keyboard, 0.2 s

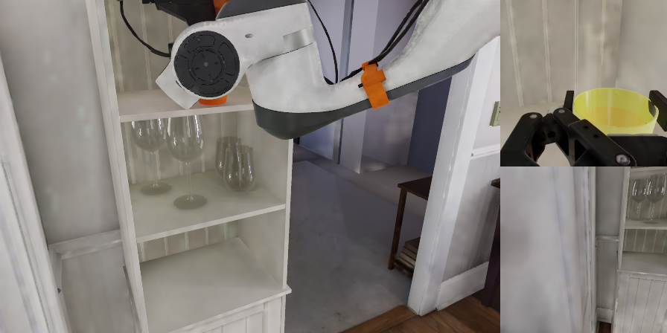R -77 25 727, -10 -2 99, 100 -1 10, 76. Camera 631, 0 35 94, 100 0 0

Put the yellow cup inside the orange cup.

> x40
